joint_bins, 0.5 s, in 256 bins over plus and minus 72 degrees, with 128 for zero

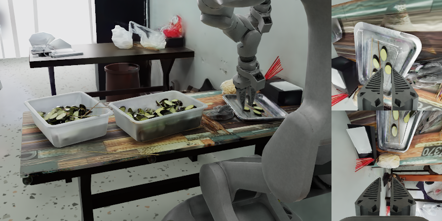R joints -2 -29 -63 -48 -73 63 51, 778 -295 255, 52 -15 -84, 14 99 -9, 39. L joints 7 -8 106 -42 28 -23 -42, 599 -188 38, 31 -27 -91, 1 96 -28, 29. Camera -570 611 534, 88 -32 -36, -35 -94 0

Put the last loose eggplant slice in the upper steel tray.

128 128 128 128 128 128 128 86 128 128 127 128 129 128 128 64
